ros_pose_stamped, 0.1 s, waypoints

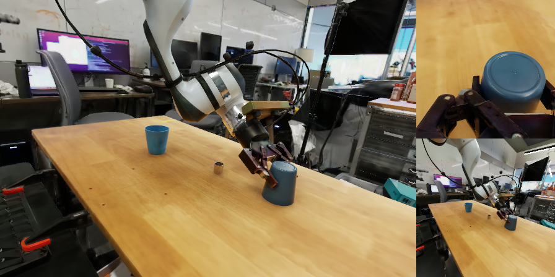R 604 -287 50, -11 -84 -53, -99 13 0, 67. Camera 128 -515 298, 66 68 -31, 73 -67 8
pose: {position: {x: 0.6041, y: -0.2865, z: 0.0502}, orientation: {x: 0.579, y: -0.657, z: 0.318, w: 0.363}}
gripper: {position: 0.0671}

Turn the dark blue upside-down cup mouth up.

pose: {position: {x: 0.5949, y: -0.2682, z: 0.0786}, orientation: {x: 0.636, y: -0.728, z: 0.168, w: 0.191}}
gripper: {position: 0.0275}
